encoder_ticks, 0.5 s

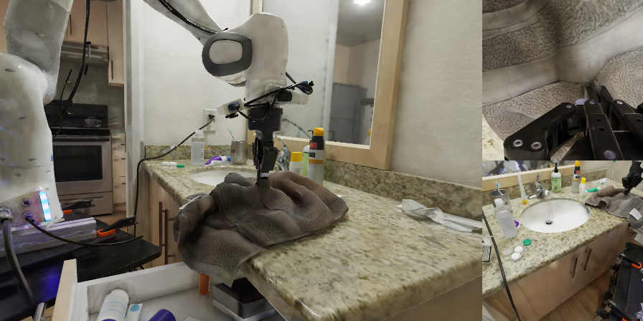R joints -35 16 -26 -121 12 136 -26, 502 284 73, 0 2 -100, -72 70 2, 9. Camera 813 -241 205, -57 81 -14, 81 58 4
1645,2234,1751,671,2183,3593,1752,9

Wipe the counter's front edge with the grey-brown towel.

1556,2344,1748,827,2218,3527,1661,0
